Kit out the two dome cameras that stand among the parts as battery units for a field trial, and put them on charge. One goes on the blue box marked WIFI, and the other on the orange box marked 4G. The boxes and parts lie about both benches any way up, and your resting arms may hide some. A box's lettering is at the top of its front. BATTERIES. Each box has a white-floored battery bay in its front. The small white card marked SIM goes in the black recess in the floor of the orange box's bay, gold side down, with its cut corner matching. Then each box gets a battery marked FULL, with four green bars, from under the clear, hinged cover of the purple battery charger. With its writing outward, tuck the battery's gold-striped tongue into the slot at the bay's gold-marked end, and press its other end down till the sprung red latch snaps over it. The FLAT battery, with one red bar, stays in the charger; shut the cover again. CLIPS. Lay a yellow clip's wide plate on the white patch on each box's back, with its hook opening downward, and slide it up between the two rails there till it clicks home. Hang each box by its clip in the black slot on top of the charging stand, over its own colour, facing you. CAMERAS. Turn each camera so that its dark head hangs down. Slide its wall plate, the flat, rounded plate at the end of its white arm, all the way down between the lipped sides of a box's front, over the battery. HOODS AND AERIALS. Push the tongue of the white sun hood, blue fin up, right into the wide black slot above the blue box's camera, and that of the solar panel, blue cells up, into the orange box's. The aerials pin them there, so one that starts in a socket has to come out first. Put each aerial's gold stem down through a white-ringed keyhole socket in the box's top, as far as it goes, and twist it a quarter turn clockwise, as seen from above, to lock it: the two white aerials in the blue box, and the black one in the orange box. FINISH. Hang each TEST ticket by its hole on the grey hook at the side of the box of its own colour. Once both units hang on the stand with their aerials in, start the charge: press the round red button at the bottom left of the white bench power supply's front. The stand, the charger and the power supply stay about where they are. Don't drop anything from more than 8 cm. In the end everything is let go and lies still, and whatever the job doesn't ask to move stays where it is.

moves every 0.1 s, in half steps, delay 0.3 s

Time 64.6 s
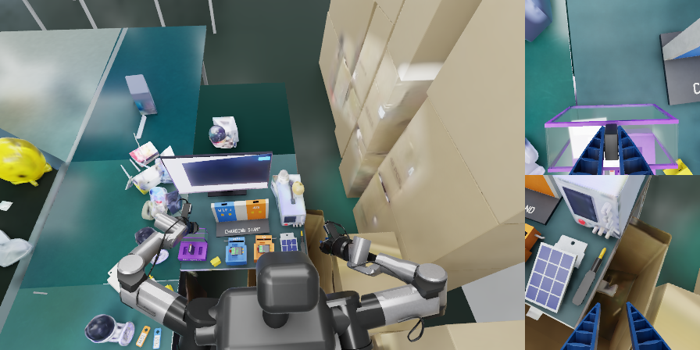C557 R574824369474582551589500546026e630727296 L411832388501591542600500497012e394736306

L498508442536502499500e479588360
L497516440541498497500e498626327
L494520429546496494500e527644303
L491528417549494493500e571664283
L485534413547492492500e614662289
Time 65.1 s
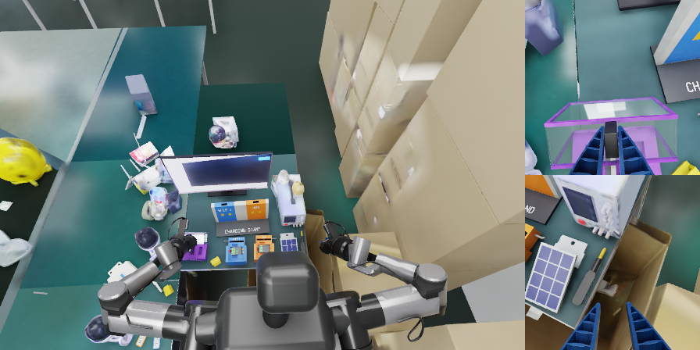C557 R574824369474582551589500546026e630727296 L411831379503574567600502494013e387739284

L500500500500500500506
L500500500500500500500
L507476523508512507500
L509490511506504500500
L508492507
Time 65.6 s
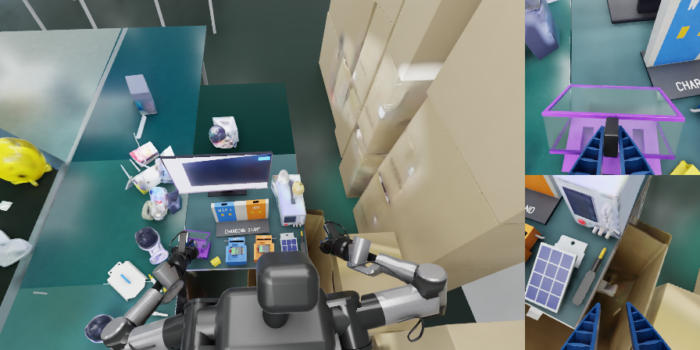C557 R574824369474582551589500546026e630727296 L414834374506562578600501491013e391757265

L509492505
L507492504
L507492504e498494506
L506498496
L504504487501502498500
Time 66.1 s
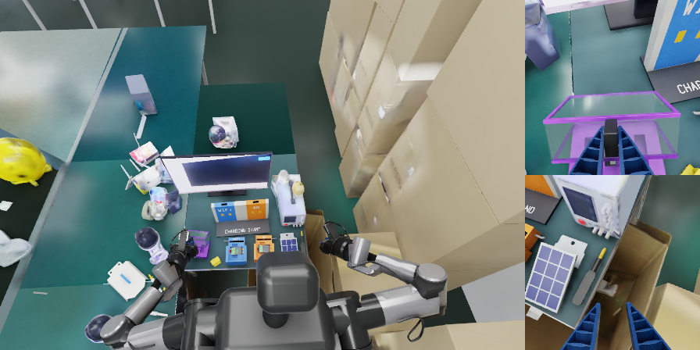C557 R574824369474582551589500546026e630727296 L413833375507561579599504488012e391757266

L500514475497498495500e513518468
L496520467495496496500e514522463
L496532461492494493500
L495538456491496495500
L495546456491496497500
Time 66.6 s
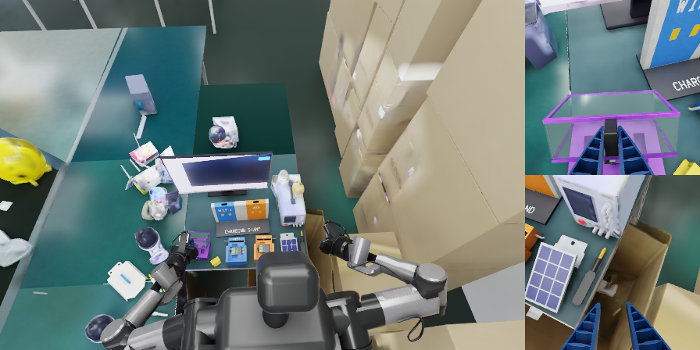C557 R574824369474582551589500546026e630727296 L414833373508560579599502488012e391758263

L495552456490498499500e517522474
L496546467492498499500e518524478
L497536476495496496500
L497528482
L497528482496498501500
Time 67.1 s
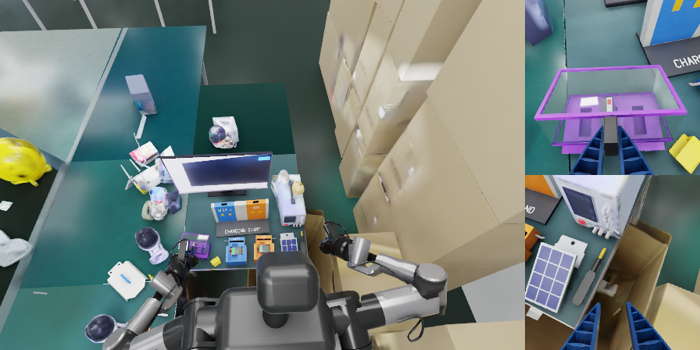C557 R574824369474582551589500546026e630727296 L413841365509564576599500489012e394761257

L498522487
L499514489
L499510491
L498508493
L498508493
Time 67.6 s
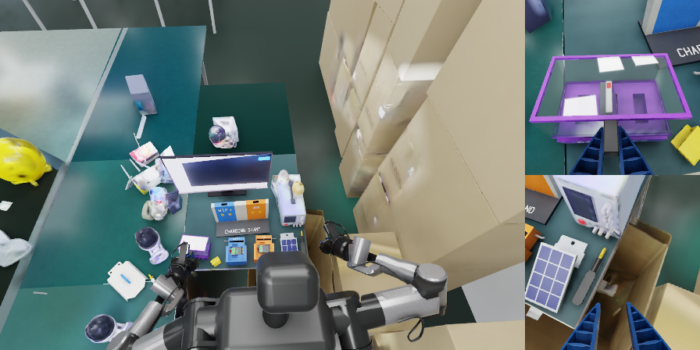C557 R574824369474582551589500546026e630727296 L413845362508565575599500489012e396763255

L499510491
L498508493
L500506494
L499504496
L499504497
L499502497498500499519
L499502497498500499519
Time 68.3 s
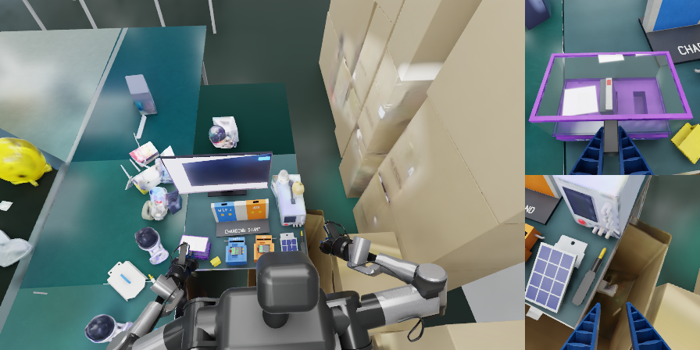C557 R574824369474582551589500546026e630727296 L413846362508566575599500490012e396763255

L499496504502500501511
L498496506
L499496504
L499496504
L499496504
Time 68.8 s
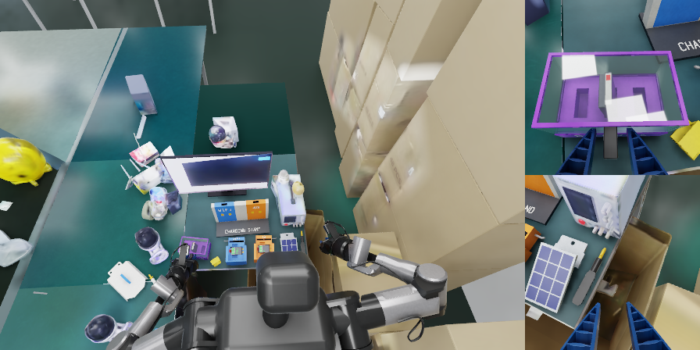C557 R574824369474582551589500546026e630727296 L413847361508566574599499490030e396763255

L499496504
L499496504
L499498502
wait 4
L499498502500500500476
L499498502500500500476
L499498502500500500488
L500500500500500500495
L500500500500500500495
L500500500500500500495
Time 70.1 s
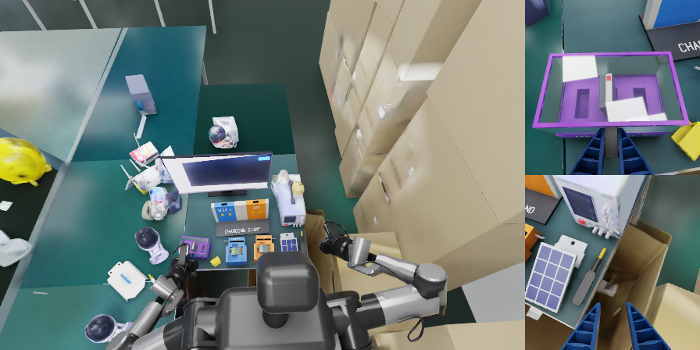C557 R574824369474582551589500546026e630727296 L413847361508566574599499490012e396763255

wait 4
L497500497500498500490
L494500494500494500490
L490500491500494500490
L491500489500494500490
L489500488500494500490
L489500488500494500490
L494500492
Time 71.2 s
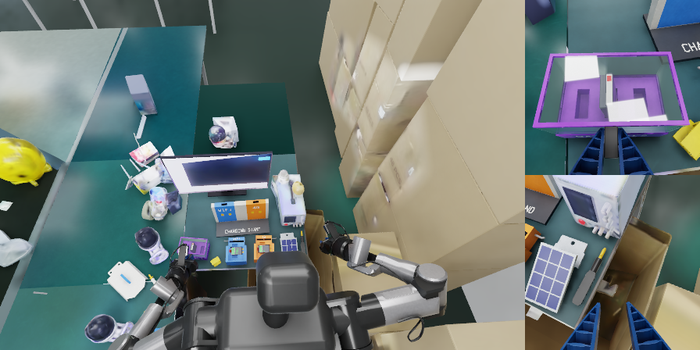C557 R574824369474582551589500546026e630727296 L412847360506566575600499493012e397764253

L497500497e507508492
hold
hold
hold
hold
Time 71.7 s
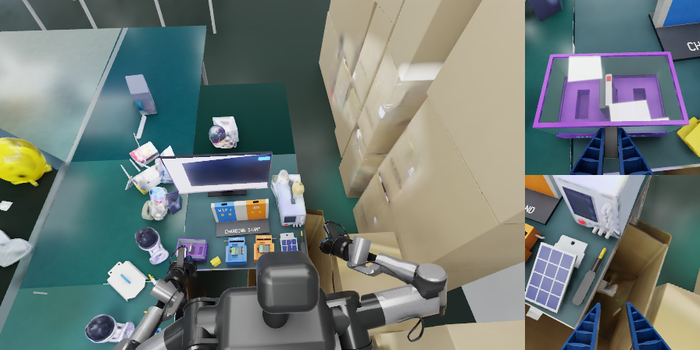C557 R574824369474582551589500546026e630727296 L411847358504566575600500495012e398765251

L501500498498500499519
L501500498498500499519
L501502498500500500515
L504502499
hold
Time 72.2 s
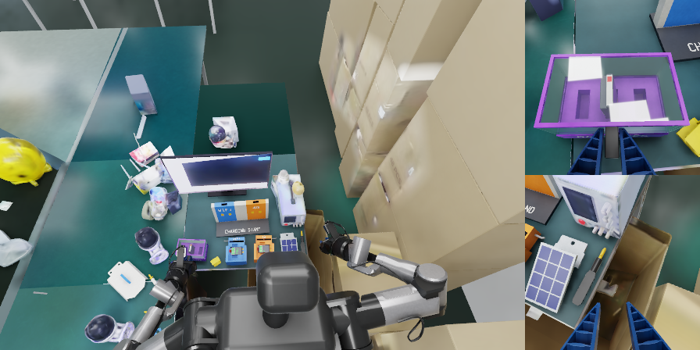C557 R574824369474582551589500546026e630727296 L410846358503566575600500496021e398765251

hold
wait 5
L499482479
L497464459
L505456426
L523452404
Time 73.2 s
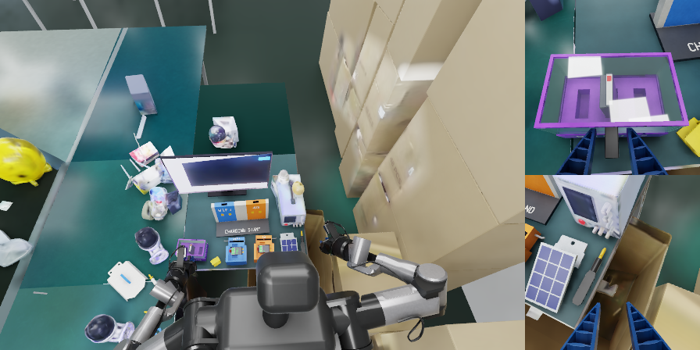C557 R574824369474582551589500546026e630727296 L411846358504566575600499496030e399764249

L545472414482516509506
L557490437467534518506
L563502470463544522506e443448576
L561512487461546521500e451474604
L560512503464544520500
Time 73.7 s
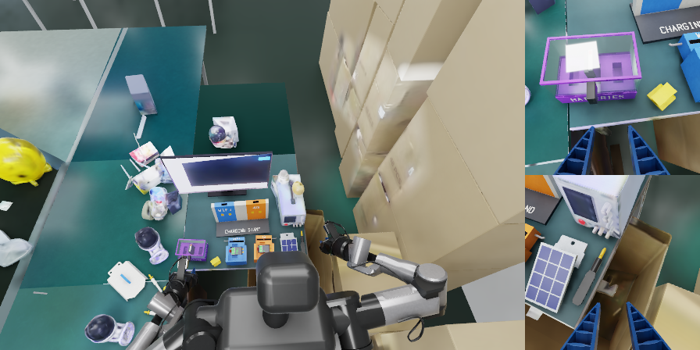C557 R574824369474582551589500546026e630727296 L418837340507572569599503487034e398752240

L555512512463546522500
L553516518463546522500
L550516527465546522500
L554522535464544520505
L551524544464544520505
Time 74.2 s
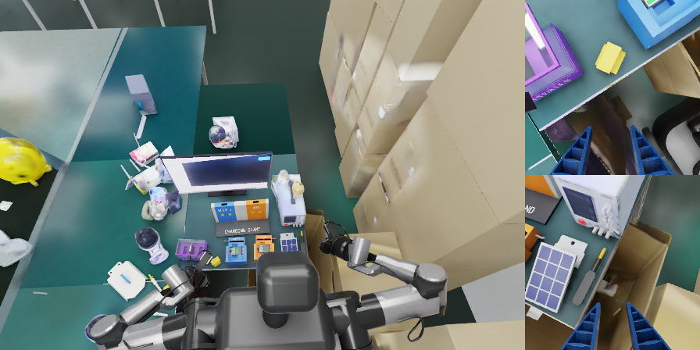C557 R574824369474582551589500546026e630727296 L432841337512593534584509446038e389748267

L527532570474534515500
L505542592482524511500
L489534572489510507500e541498579
L493520548e519480551
L486510523
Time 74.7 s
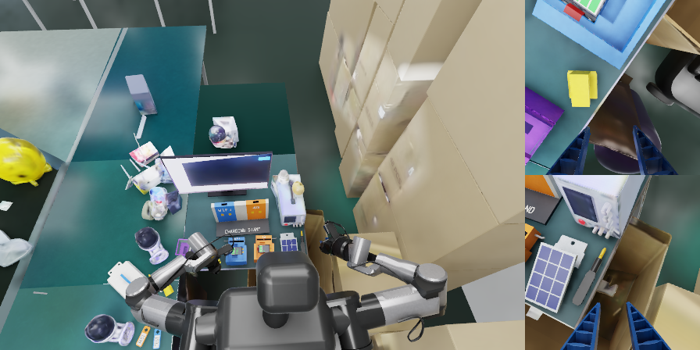C557 R574824369474582551589500546026e630727296 L441848348502600503557501418042e399763298

L494504506
hold
hold
hold
L499520497
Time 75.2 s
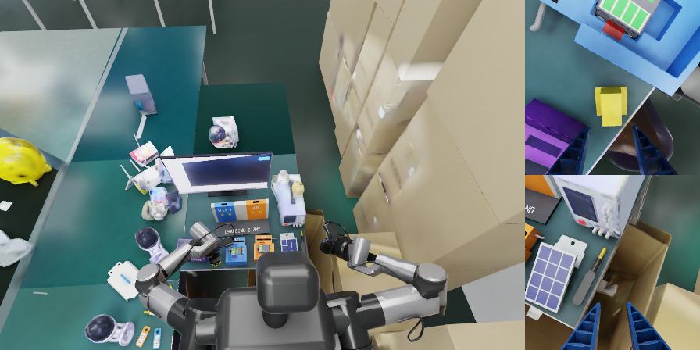C557 R574824369474582551589500546026e630727296 L440852356500600500555500416042e405763308

L497538497500496500500
L496538494
L497530497
L498524499e502496507
L499522497e501492509
L496514501
L496512501
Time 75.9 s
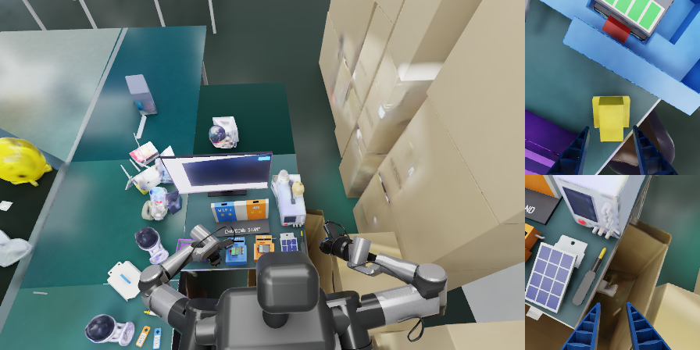C557 R574824369474582551589500546026e630727296 L440859356500600500556500417042e406765308

L500508500
L500506500
L498504499500500500466
L498504499500500500466
L498502499500500500479
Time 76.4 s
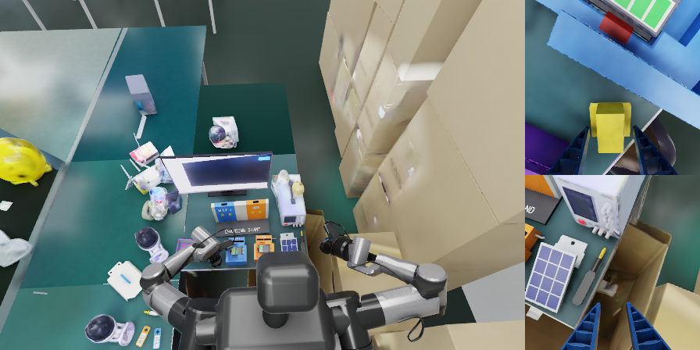C557 R574824369474582551589500546026e630727296 L439862356500600500556500417042e407765309

L496502499500500500486
L496502499500500500486
L499502497500500500486
hold
hold
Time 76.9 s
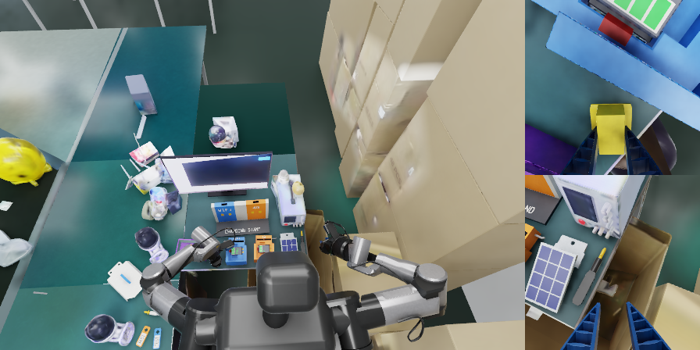C557 R574824369474582551589500546026e630727296 L440863356500600500556500417023e407765309

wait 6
L496472499
L498442499
L516406508502494501490
L535386507502488501490
L559384513503484499490
L573390516503478499490e513448549
L590400515503476499490e531452561
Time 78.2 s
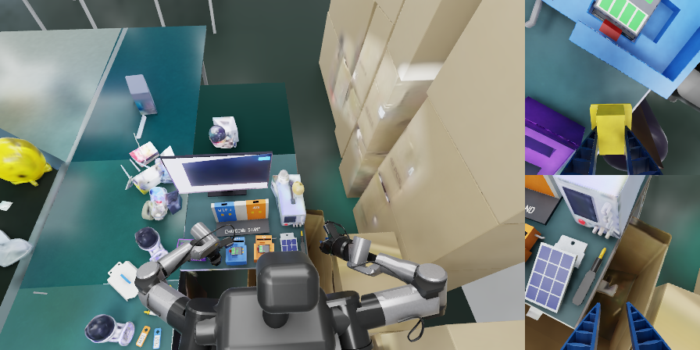C557 R574824369474582551589500546026e630727296 L442849355500600499559499419023e405760311

L592408515501474503490
L611432514502470501490
L620450514502468501490
L622492513502466501490
L621522515502464501490
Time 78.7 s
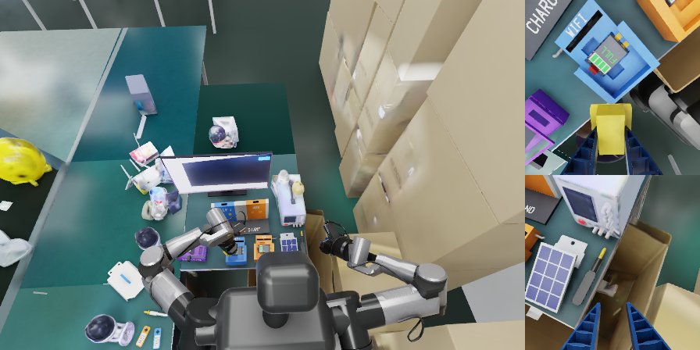C557 R574824369474582551589500546026e630727296 L463825358501600500577499437023e411750323

L611558509499468502490e601518539
L602574510499472502490e600518529
L577594509499476502490
L564604504500480500490
L530586499499490502490
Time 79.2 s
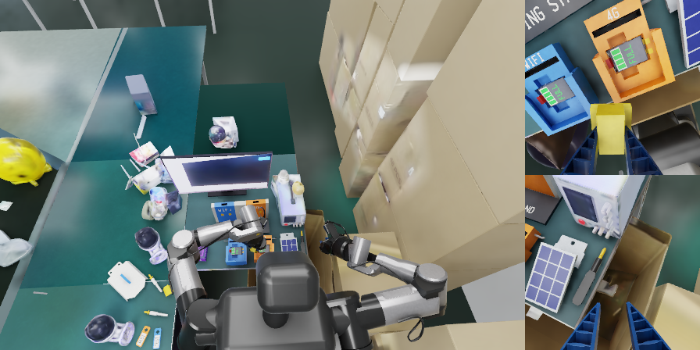C557 R574824369474582551589500546026e630727296 L493829361501600500594499465023e434750335

L508558496
L497528501
L499510497e501494503
Le501490504
L497498503
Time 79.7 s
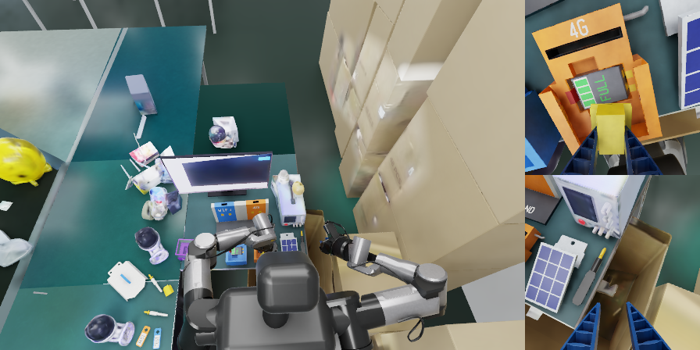C557 R574824369474582551589500546026e630727296 L503848362500600500597500475023e448759336

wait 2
L499502502
L497506503
L497508501
L498510499
L498512499
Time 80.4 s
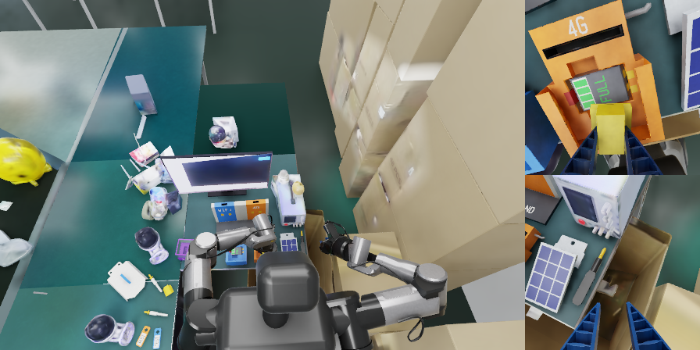C557 R574824369474582551589500546026e630727296 L503849362500600500597500475023e448758336

L497510501
L498510499
L500508500
L501508498e501492503
L501508498e501492504
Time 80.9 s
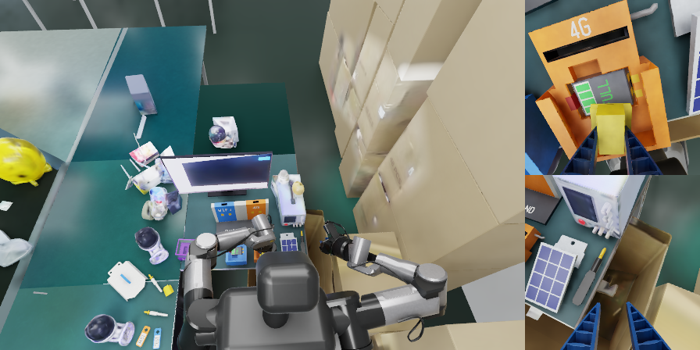C557 R574824369474582551589500546026e630727296 L503851363500600501597500475023e448759335

L500506500
L500506500
L502506501
L500500500
hold
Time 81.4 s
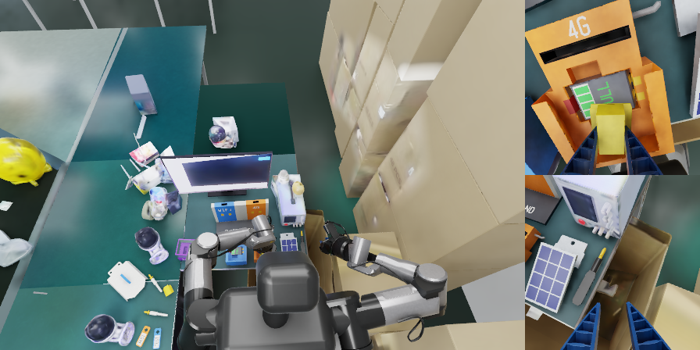C557 R574824369474582551589500546026e630727296 L503853363500600501597500475023e449758336

L500498500
hold
hold
L500500500500500500514
L500498500500500500514
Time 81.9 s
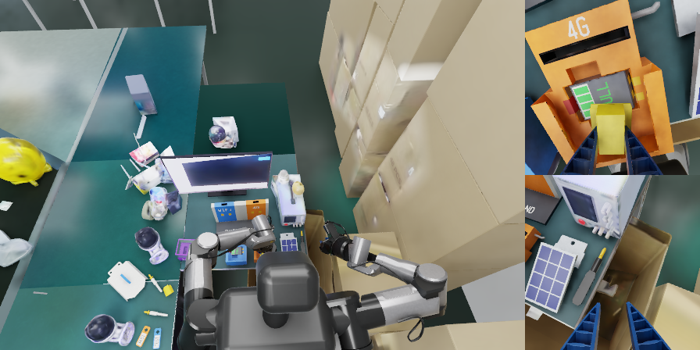C557 R574824369474582551589500546026e630727296 L503852363500600500597500475023e449758336

L500498500500500500510
hold
hold
hold
R490504486494498513500 L498472499
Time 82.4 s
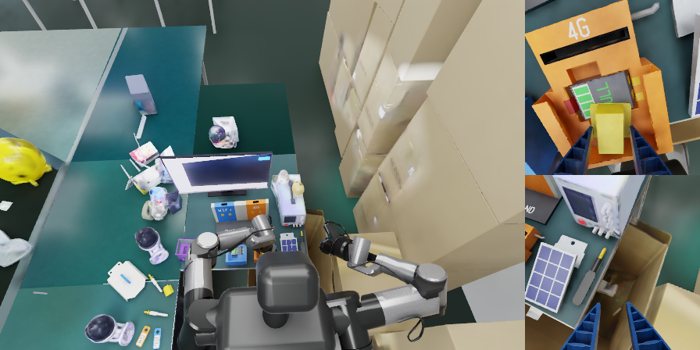C557 R574824369474582551589500546026e630727296 L503852363500600501597500475035e448758336

R481506475487496525500 L500442500
R483510469482496528500 L474422508501496498512
R487504481489500528500 L474452508501496498512
R492504487491502522500 L456452513502494501507
R498508487491502516500 L474466502
R488500492493502521500 L487482508e490470505
R478508482489504528505e509546473 L453484508500494500520e463466498
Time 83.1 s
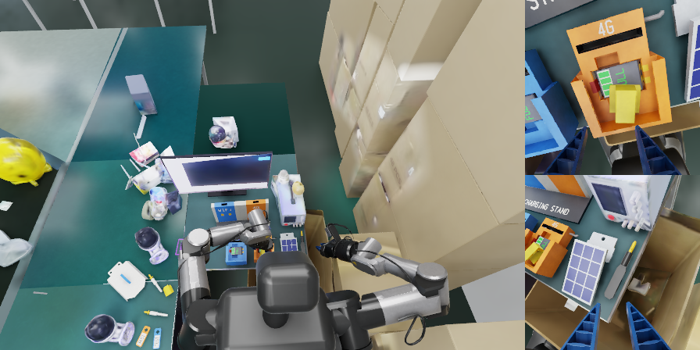C557 R568826363454579540584524548026e630725296 L498840363500600500597500477047e442751337

R477506480489504534505e510558463 L448484512500494500520
R471512467484508547500 L423480517500490500511
R458518461482514555500 L403484512498488499522
R447522457483520560500 L372486525502482501521
R430522462481532551506 L375502520500482500525
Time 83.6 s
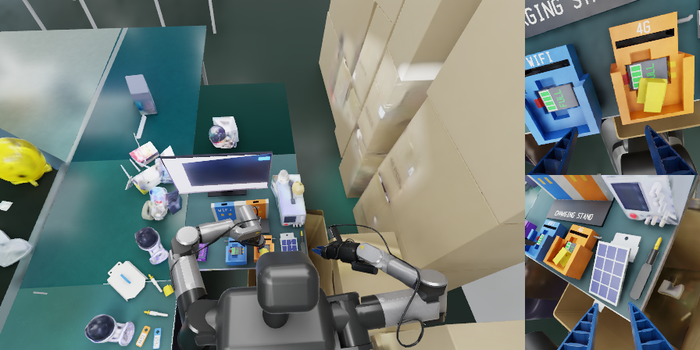C557 R563826359436568534575548546030e630734291 L487834365500600500598500482066e432745336

R420526467475542542506 L375512520500482500515
R407526476472542516507 L377526521498482499508
R441516487479526499500 L429520512500488500500
R432504490482518490500 L427524510500488500500
R456512498485518489500 L453516508
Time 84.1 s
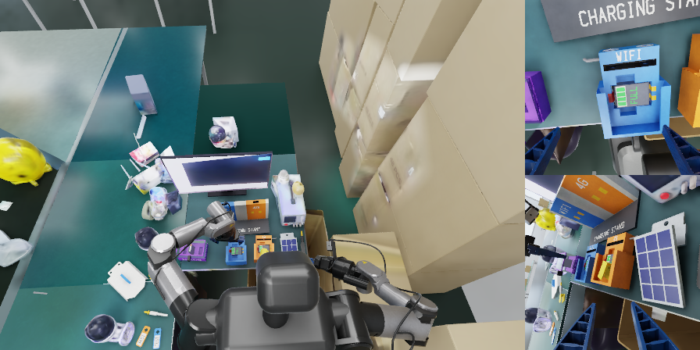C557 R546832351423545545557581516037e627756279 L457834370500600500600500495100e415741328

R434504497480512477500 L452516505500492500500
R432520509469516458500 L473516506501496498500
R415512516466506444500e415500706 L473512504
R410512519461500439500e370512708 L493504502
R405506526461490439500e334504698
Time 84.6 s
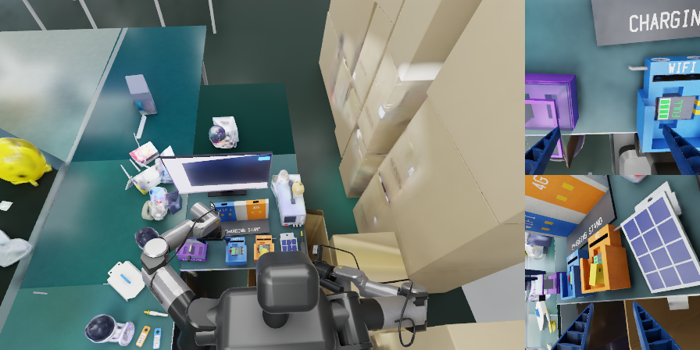C557 R533836350439562549567574488040e623756292 L442839373500600500600500502100e410742324

R406502536462486441500e308490668
R410498550463484446500e294478628
R412498555463486454500
R436500546473492468500
R455498534483496482500
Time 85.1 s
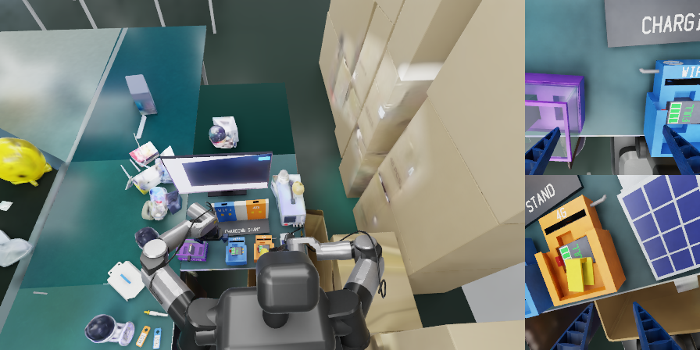C557 R515842354480596519593525471040e593757332 L440839373500600500600500504100e409743324

R482500517492500491500
R493498508
hold
hold
hold
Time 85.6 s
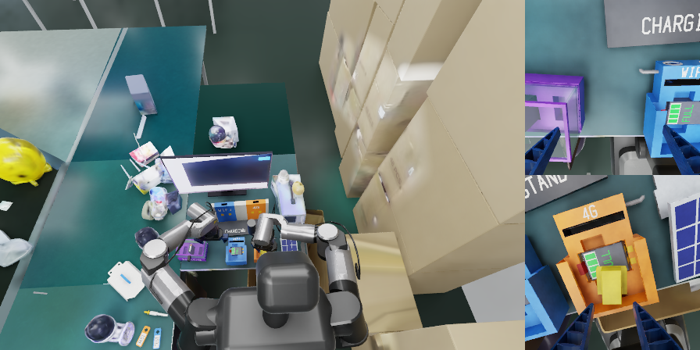C557 R503843362500600500597500475040e562754342 L440839373500600500600500504100e409743324

R497516501
R497534501496502499500
R499538497
R501530496
R501524496
R503522499
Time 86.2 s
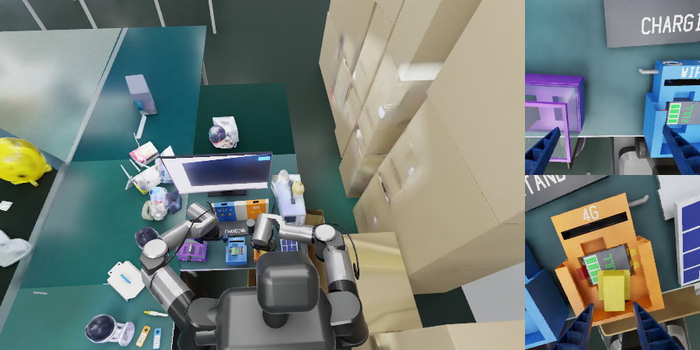C557 R503846362501600499597499474040e560756341 L440840373500600500600500504100e409743324

R501518498
R501514498
R501510498
R502508501
R500506500500498500468
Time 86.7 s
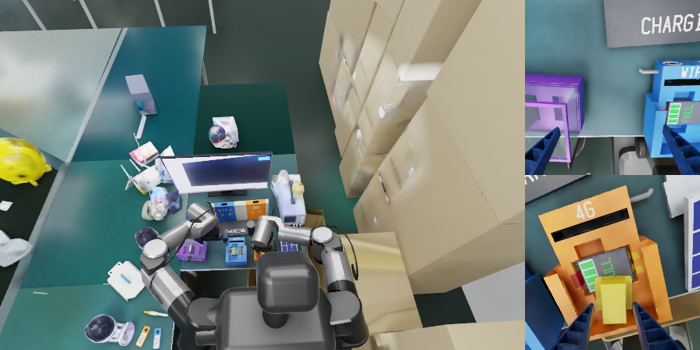C557 R503851362501600499597499474040e558758340 L440840373500600500600500504100e409743324

R501504498500498500468
R501504498501500503481
R501504498501500503486
R503504499500500500486
R503504499500500500486
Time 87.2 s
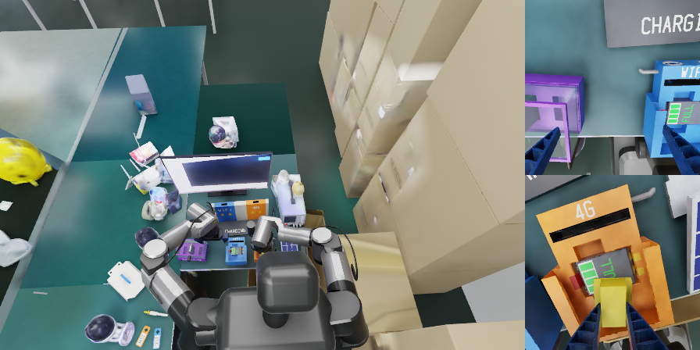C557 R503852362501600499597499474023e558759340 L440840373500600500600500504100e410743324

R503504499
R503504499
R503504499
R503504499
R503504499
R503504499
R503504499
R503504499
R503504499 L524494497497502497500
R503504499 L549488497496502494500
R503504499 L584488500494502494500
R503504499 L602494502494502494500
R503504499 L601522519500502500500
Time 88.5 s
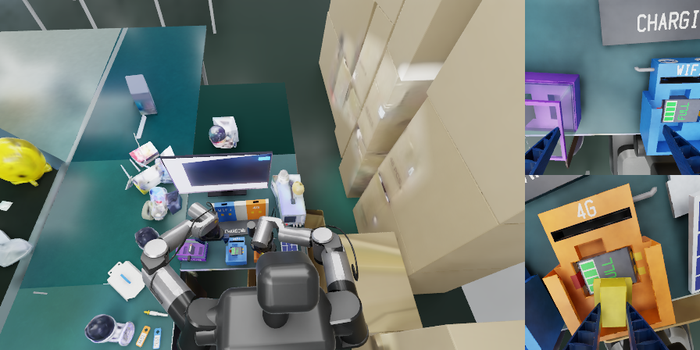C557 R503852362500600499597500474023e559759340 L443839373502600499600499503100e411743325

R503504499 L586546534504500506500
R503504499 L553548532506500508500
R503504499 L523534526506500506500
R503504499 L501516515
R503504499 L499504504
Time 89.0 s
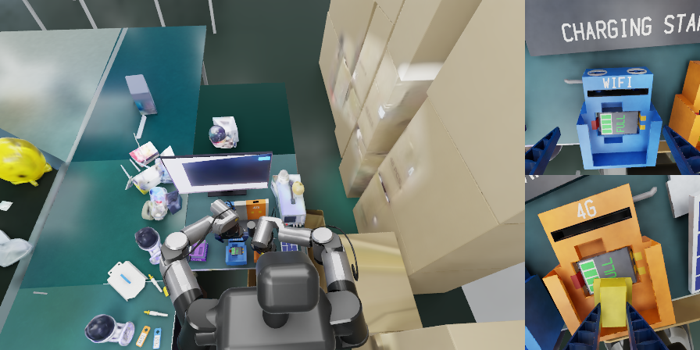C557 R503852362500600499597500474023e559759340 L466844377502600498600498503100e425748333

R503504499
R503504499
R503502499
R503502499
R503504499
R502504501
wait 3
R502472501
R502442501
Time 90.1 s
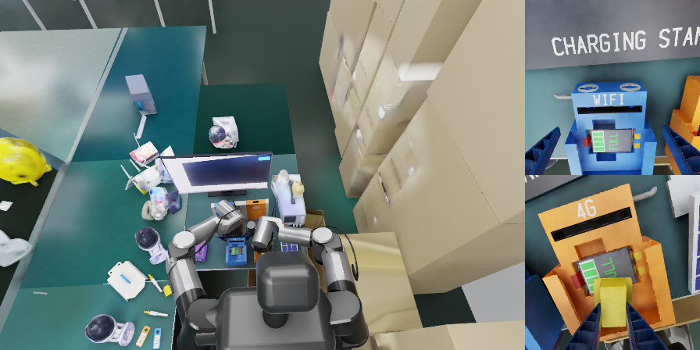C557 R503852362500600499597500474023e559758340 L468847379500600500600500503100e430751334

R498426520513486504490
R494428536526474511490
R495446547539462517490
R496464551544454519490
R504474539545452517490e582500487
R508476532544454519490e587508478
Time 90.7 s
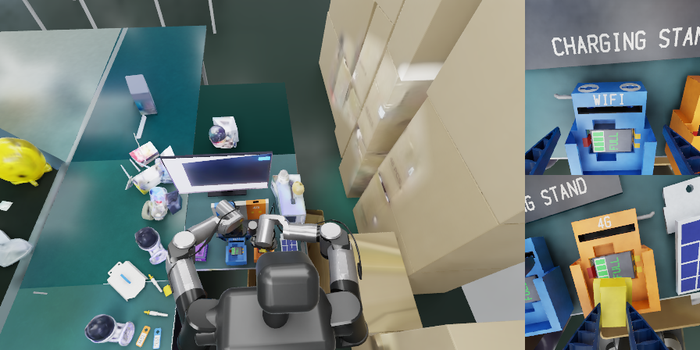C557 R502839366495599511599507487023e567753342 L467847379500600500600500503100e430751334

R510476520544454521490
R518478516544454519490
R523480508545452517490
R527480502545454517490
R532482494542454518490
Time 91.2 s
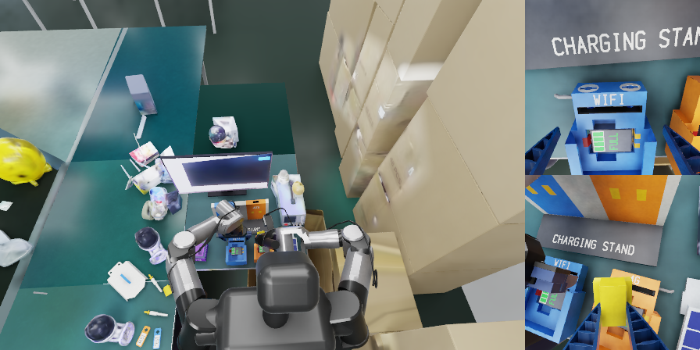C557 R502831377465583543591519536023e587752338 L467847379500600500600500503100e430751334

R535484490541454518490
R540482488543456516490
R545482485545458517490
R552486477542458518490
R557486474542458518490
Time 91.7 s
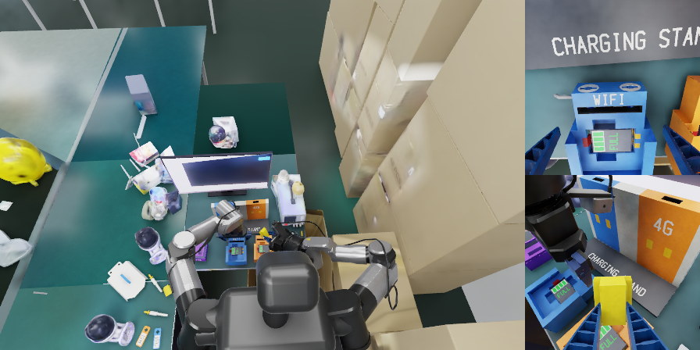C557 R506823377431553549561508579023e608755322 L467847379500600500600500503100e430751334

R559484469542460520490
R559480467544460521490
R545484477531472514490
R529488489518484510490
R510492495509492505490
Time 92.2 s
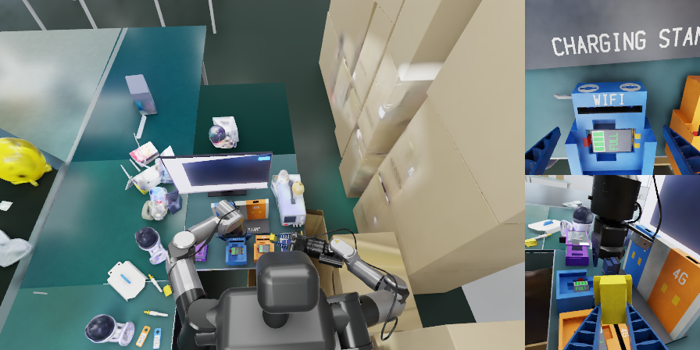C557 R517818368407522528523477594023e615771299 L467847379500600500600500503100e430751334

R503496503
R499494504
R499494504
R499494504
R499494504
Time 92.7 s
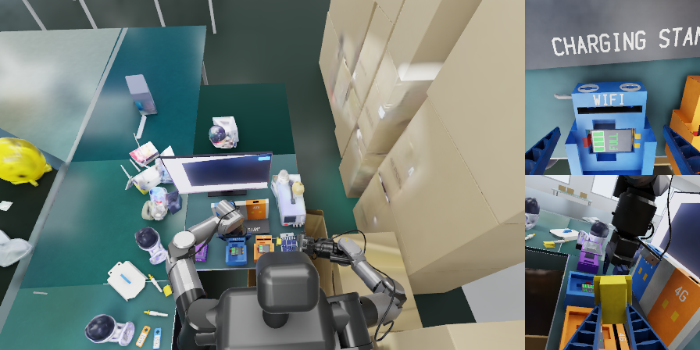C557 R522816365403514520514467593023e612774297 L467847379500600500600500503100e430751334

R499496502
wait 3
L500524500
L498548499500498500500
L497556495
L499550496499498502500
L501540498
L503532497
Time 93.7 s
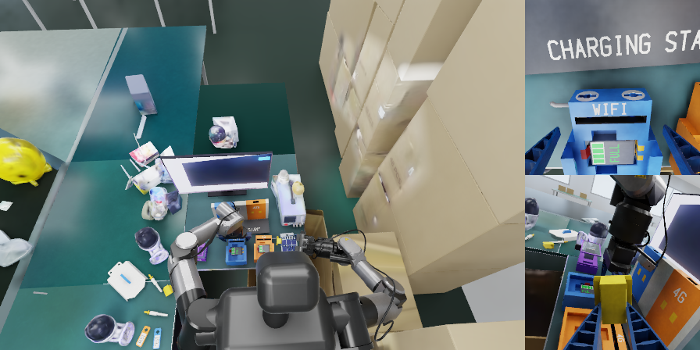C557 R522816365403513520514467593023e612774297 L467853380500600500600500504100e432754334

L501524498
L501518498
L501514498
L503510499
L503506499501500498466
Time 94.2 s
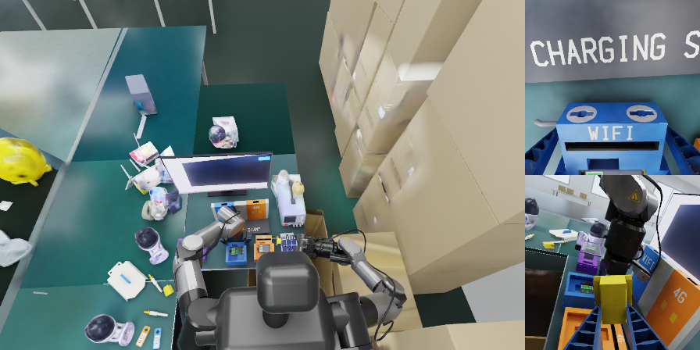C557 R522816365403513520514467593023e612774297 L467861380499600500600501504100e436758333

L503504499501500498466
L501502498500500500479
L501502498500500500483
L501502498500500500483
L501502498498500499483
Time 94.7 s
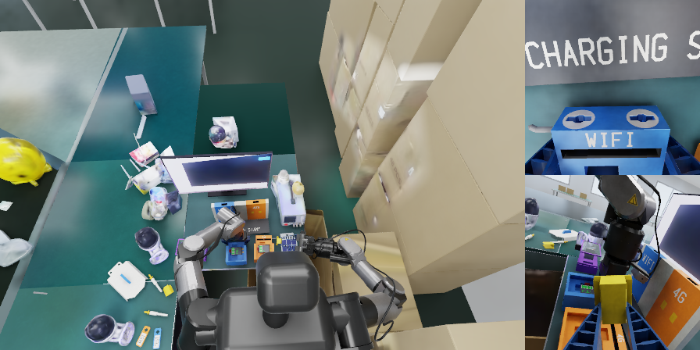C557 R522816365403513520514467593023e612774297 L467862380500600500600500504084e437759333

hold
hold
hold
hold
R485498499507492504490 L501474498
R472496497512484508490 L501444498
